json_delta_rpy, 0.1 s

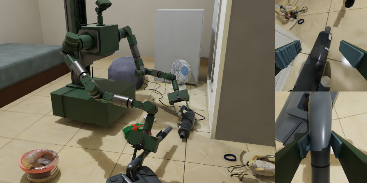R 671 -670 160, -9 -54 -84, -100 8 6, 38. L 730 30 168, 43 -58 -69, -89 -38 -24, 86. Base. Camera 1082 -1608 918, -37 86 -34, 92 40 0

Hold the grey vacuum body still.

{"right": {"grip": 0.20}, "left": {"position": {"x": 0.1, "y": -18.2, "z": -9.6}, "rotation": {"roll": 1.0, "pitch": -1.4, "yaw": -3.7}}}
